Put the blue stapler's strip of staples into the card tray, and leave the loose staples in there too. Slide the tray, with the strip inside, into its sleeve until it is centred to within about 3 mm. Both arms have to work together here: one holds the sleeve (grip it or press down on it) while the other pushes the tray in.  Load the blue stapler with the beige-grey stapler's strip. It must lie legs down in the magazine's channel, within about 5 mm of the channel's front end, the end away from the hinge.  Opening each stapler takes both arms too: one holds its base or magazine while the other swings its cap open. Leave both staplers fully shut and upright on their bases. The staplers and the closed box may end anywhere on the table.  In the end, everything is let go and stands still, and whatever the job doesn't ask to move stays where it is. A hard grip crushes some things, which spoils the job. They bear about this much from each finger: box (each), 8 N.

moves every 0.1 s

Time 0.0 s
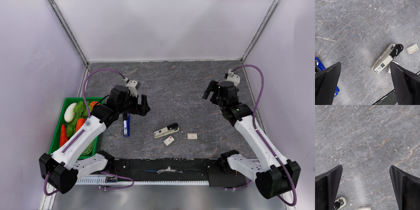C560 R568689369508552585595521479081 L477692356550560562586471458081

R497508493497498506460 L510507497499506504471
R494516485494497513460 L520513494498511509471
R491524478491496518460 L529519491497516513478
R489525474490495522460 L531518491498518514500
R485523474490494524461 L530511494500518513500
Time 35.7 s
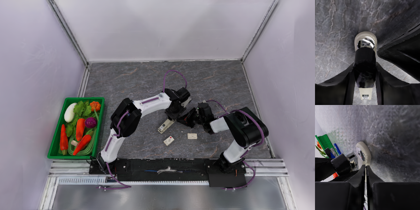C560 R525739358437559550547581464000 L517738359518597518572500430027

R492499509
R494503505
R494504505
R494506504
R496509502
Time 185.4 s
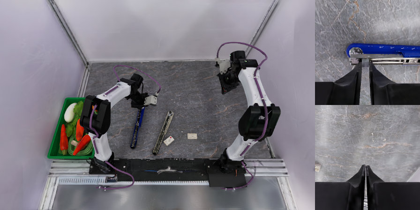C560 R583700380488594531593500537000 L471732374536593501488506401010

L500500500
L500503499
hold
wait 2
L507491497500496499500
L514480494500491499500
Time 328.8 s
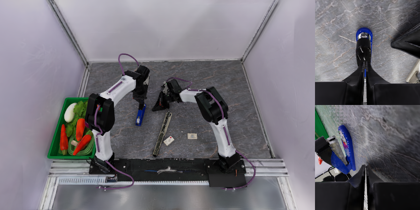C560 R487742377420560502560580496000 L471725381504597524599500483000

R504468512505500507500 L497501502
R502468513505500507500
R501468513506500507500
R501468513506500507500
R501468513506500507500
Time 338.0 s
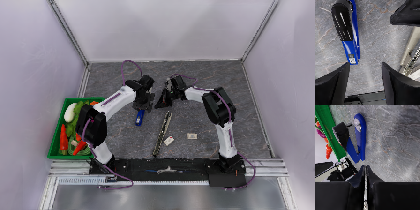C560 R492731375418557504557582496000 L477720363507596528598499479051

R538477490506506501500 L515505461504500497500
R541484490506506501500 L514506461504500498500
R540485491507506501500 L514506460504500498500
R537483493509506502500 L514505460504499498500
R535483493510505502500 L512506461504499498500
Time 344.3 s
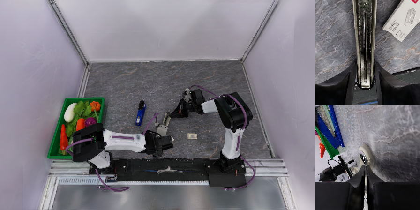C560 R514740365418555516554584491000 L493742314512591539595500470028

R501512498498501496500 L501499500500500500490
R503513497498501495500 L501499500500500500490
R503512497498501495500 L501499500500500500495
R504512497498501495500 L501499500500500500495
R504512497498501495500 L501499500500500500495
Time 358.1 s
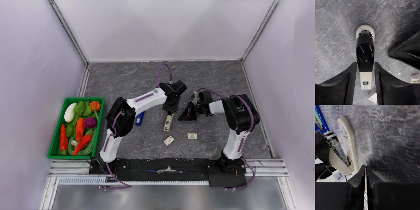C560 R527742360422560515559580486000 L514729367512594533596498472027

R508467504506498507500 L482517479490501508500
R505467505507498508500 L481517477490501508500
R503468506507498508500 L481520477489501508500
R500469507507498509500 L480522477489501508500
R498469507507498509500 L480522476489501509500
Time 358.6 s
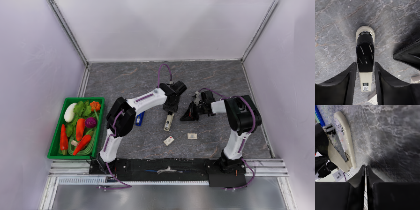C560 R530741359423562514560579486000 L514730368512593533596497473027

R498469508508498509500 L480521476489501509500
R498468509508498509500 L480519476489501509500
R497470508507498509500 L480519476489501509500
R496476505505498508500 L479519475488501509500
R495485502502498506500 L479518475488501509500
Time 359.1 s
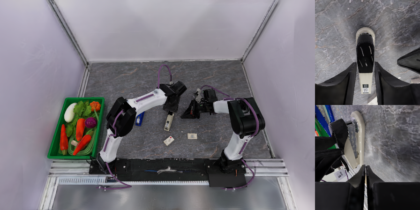C560 R530736361420557517557582490000 L515731368513593534596497473027

R496492502501498504500 L480516475488501509500
R497495503 L480514476489501509500
R498497504 L481513478489501509500
R499498504 L481513478489501508500
R500500504 L481513478489501508500
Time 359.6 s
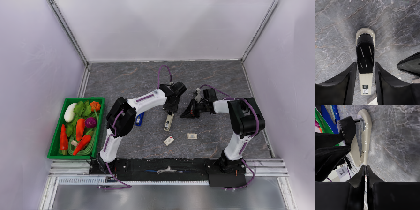C560 R529734361417554516554584492000 L514731368512593534596497473027

R500501503 L481513478489501508500
R500501502 L481513478489501508500
R500502501 L481513478489501508500
R500502501 L481513478489501508500
R500502500 L481513478489501508500
R500502500 L481513478489501508500
R500502500 L481513478489501508500
R500502500 L481513478489501508500
R500502500 L481513478489501508500
R500502500 L481513478489501508500
R500500500500500500500 L500500500500500500500
hold
L498501498
L498501498
L498499498499500501490
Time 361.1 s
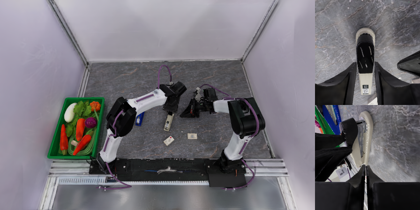C560 R529733361417554517553584493000 L514731368512593534596497473027

L498496498
L498494498
L498491498
L498491498499500501522
L498491498499500501522
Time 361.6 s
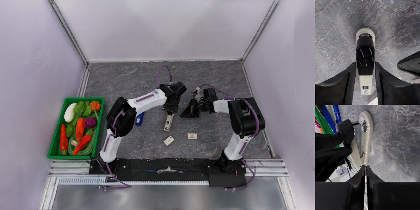C560 R529733361417554517553584493000 L514732368512593534596497473038

L498491498499500501519
L499489498
L500487499
L501487500
L502489501
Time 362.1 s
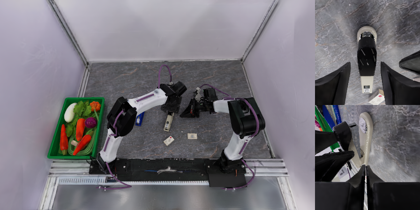C560 R529733361417554517553584493000 L514731367510594532596499473048

L501492500
L501494500
L502494501
L502494501
L502481501
L501468501
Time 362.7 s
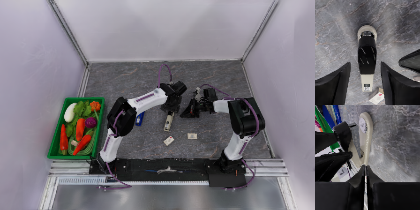C560 R529733361417554517553584493000 L514730367510594532596499473048

L501455501
L500450499
L497465496
L494483494
L492499493497500503500
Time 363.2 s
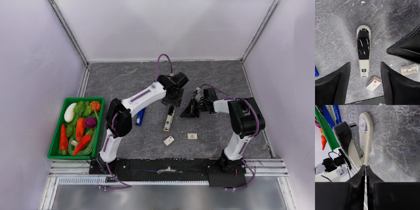C560 R529733361417554517553584493000 L516715369514593535596496473048

L494504494497500503500
L497504496
L499503498
L500503499
L500503499
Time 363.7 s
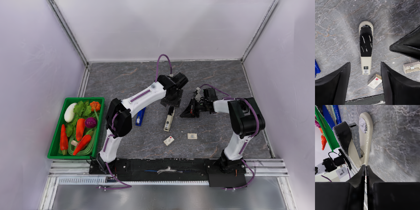C560 R529733361417554517553584493000 L514715368512594533596498473048

L501502499
L501503500
L500502500
L500502500
L500502500
L500502500
L500502500
L500502500
L500502500
R500485500500500500540 L496501505499497494460
R500470499500499500540 L492500511498494487460
R500469499500499500540 L492500511498494487461
R498466494505495500512 L491491519499492482491
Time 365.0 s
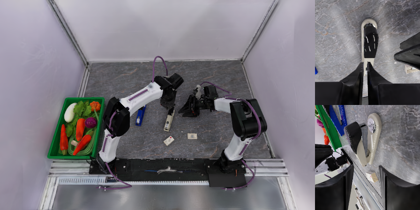C560 R529727363417553517553584494044 L510719369514595529597492478002

R496472487507490499508 L496483523501491478500
R495482482508486498500 L496483522501490475500
R494485482510484499500 L494484523500489473500
R491489479512481499500 L495484525500489472500
R491491477514480500500 L497484525500490472500
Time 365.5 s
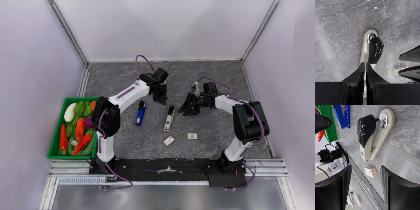C560 R528723361417554512556583509049 L505717375532590529595468493000

R489491476516478500500 L498484525500490472500
R489490477518476501500 L498483524501490471500
R488490477518475501500 L497482524501490471500
R489490478519475501500 L497480524501490471500
R489491476518475501500 L498478525502491471500
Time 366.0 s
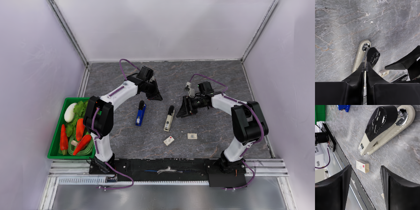C560 R524722356416555502551577539049 L500717383551580532582444510000

R490493475518475501500 L498478524502491472500
R490492476518475501500 L498479522502492474500
R490491476518475501500 L497478521503492475500
R490491477518475501500 L498478519503493477500
R491492477518476501500 L497479518503494478500
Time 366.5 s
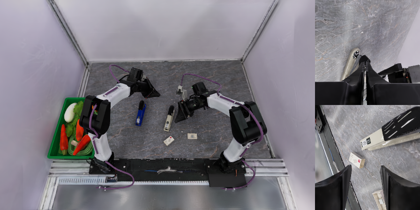C560 R521722350418557492540567563049 L497717389563569537566428522000

R492492477518476501500 L496486520502493477500
R492493477518476500500 L493495522501492475500
R493493478519476500500 L495498517501494480500
R493494479519477499500 L499498512502497486500
R495495480519477499500 L503495507503500492500
